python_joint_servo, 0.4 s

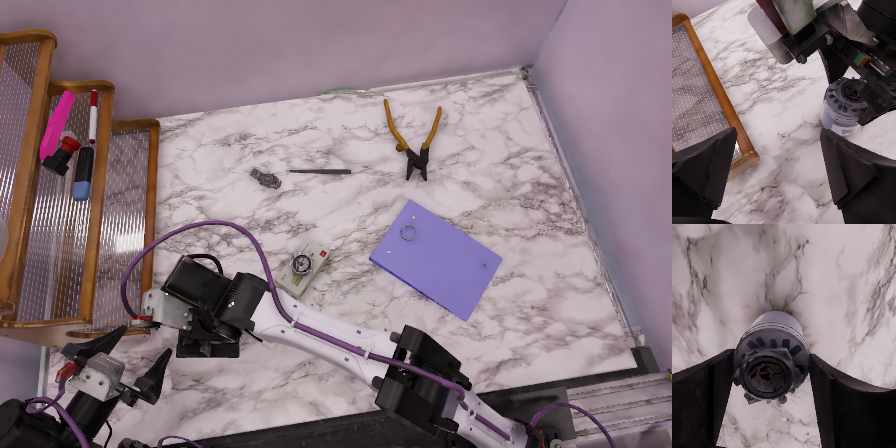R joints 62 134 119 -47 -14 -24, 229 187 75, -1 52 -85, 100 0 -1, 64. L joints 45 17 15 -30 68 38, 199 296 142, 88 -43 -20, -46 -88 -14, 78. Camera 74 -24 891, 39 -1 -92, -6 -100 -1
right.servo_j([1.080, 2.337, 2.078, -0.820, -0.243, -0.425])
right.gripper.move(0.064)
left.servo_j([0.786, 0.301, 0.270, -0.523, 1.193, 0.667])
left.gripper.move(0.078)

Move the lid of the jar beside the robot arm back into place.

right.servo_j([1.086, 2.353, 2.100, -0.845, -0.238, -0.421])
right.gripper.move(0.054)
